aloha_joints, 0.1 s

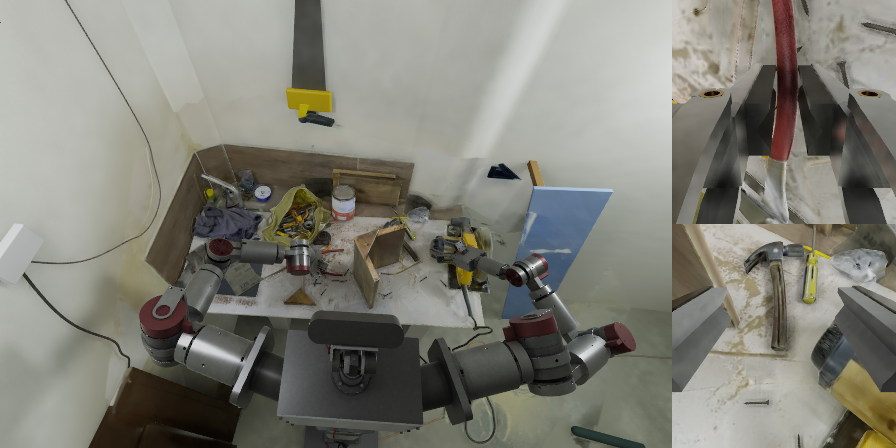R joints 115 -34 -106 -97 67 52 -4, 501 -334 224, 62 44 -65, 57 -82 0, 59. L joints 19 80 12 -68 -68 54 23, 446 125 63, 18 -15 -97, -94 27 -22, 13. Camera -183 17 1441, 53 4 -85, 6 -100 -1
[0.333, 1.395, 0.211, -1.190, -1.190, 0.947, 0.407, 0.15, 2.002, -0.585, -1.859, -1.694, 1.176, 0.914, -0.066, 0.72]

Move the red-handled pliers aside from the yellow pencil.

[0.370, 1.282, 0.220, -1.495, -0.901, 1.020, 0.058, 0.00, 1.996, -0.586, -1.859, -1.691, 1.169, 0.906, -0.063, 0.73]
